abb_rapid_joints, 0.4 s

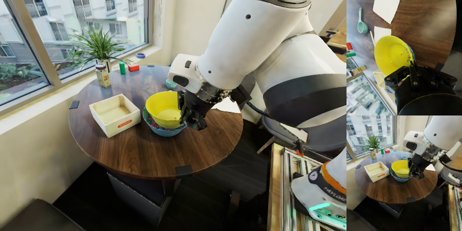R joints 8 -4 18 -127 -25 133 -19, 532 199 103, 32 -21 -93, -81 45 -38, 4. Camera 416 512 413, 33 -67 -66, -85 -51 10
MoveAbsJ [8.3,-4.0,18.2,-126.8,-25.2,132.6,-19.1], vmax, fine, tool0;
g_MoveTo 4.1;

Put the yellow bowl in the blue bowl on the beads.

MoveAbsJ [8.1,-2.6,18.1,-126.2,-25.8,134.0,-17.8], vmax, fine, tool0;
g_MoveTo 28.4;
